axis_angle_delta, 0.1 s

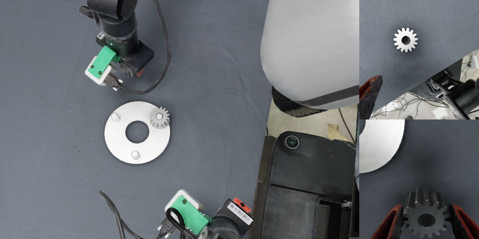R 395 -152 68, 1 2 -100, 89 -46 0, 42. L 167 139 125, 1 -31 -95, -48 -84 26, 90. Camera 219 203 831, 7 -32 -95, -98 -20 0

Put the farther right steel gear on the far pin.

right position: 0.8 8.0 0.1; rotation: 0.11 0.00 0.99 8.9; gripper: 3.0
